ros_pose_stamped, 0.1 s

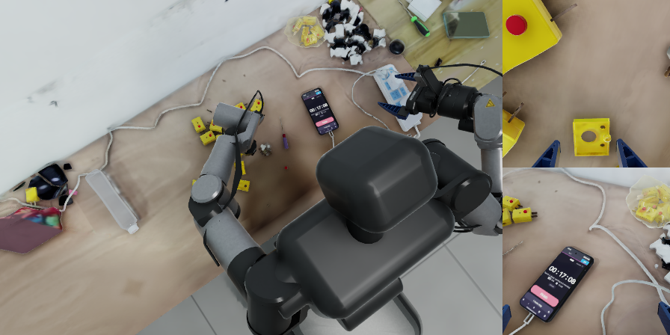R 241 -408 248, 75 32 -57, 37 -93 -3, 101. L 402 32 26, 0 0 -100, -93 -36 -1, 37. Camera 78 207 1336, 19 -13 -97, -57 -82 0
right_pose: {position: {x: 0.2413, y: -0.4082, z: 0.2484}, orientation: {x: -0.873, y: -0.161, z: -0.450, w: 0.101}}
right_gripper: {position: 0.1010}
left_pose: {position: {x: 0.4017, y: 0.0319, z: 0.0259}, orientation: {x: -0.825, y: 0.565, z: 0.000, w: 0.003}}
left_gripper: {position: 0.0369}

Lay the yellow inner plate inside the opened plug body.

left_pose: {position: {x: 0.3999, y: 0.0315, z: 0.0151}, orientation: {x: -0.825, y: 0.565, z: 0.001, w: 0.002}}
left_gripper: {position: 0.0368}
